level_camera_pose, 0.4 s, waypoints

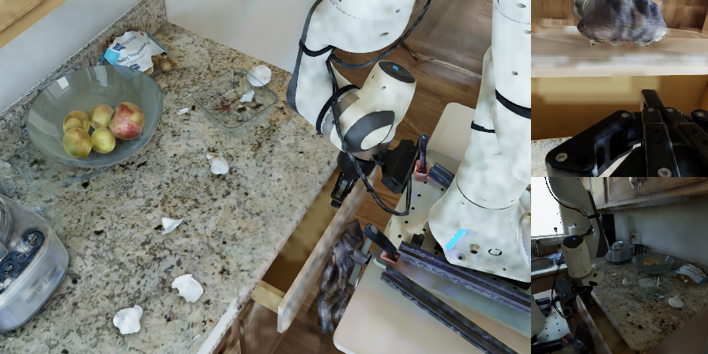R 153 947 635, -19 98 -10, -45 -18 -88, 0. Camera 946, 0 80 60, 100 0 0
R538737409481598490455482412000

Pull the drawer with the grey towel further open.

R534742413479597492453483414000
